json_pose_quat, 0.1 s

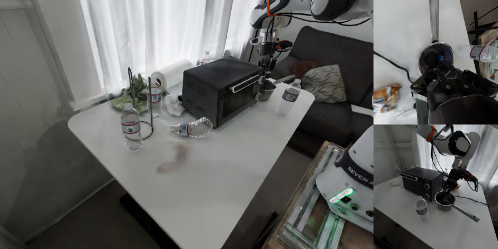R 493 -418 124, -35 21 -91, -78 48 41, 36. Camera 135 572 530, 52 -57 -63, -69 -72 7
{"arm": {"position": [0.493, -0.418, 0.124], "rotation": [0.102, 0.476, -0.854, -0.183], "gripper": 0.036}}

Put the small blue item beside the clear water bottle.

{"arm": {"position": [0.489, -0.414, 0.114], "rotation": [0.103, 0.477, -0.854, -0.182]}}
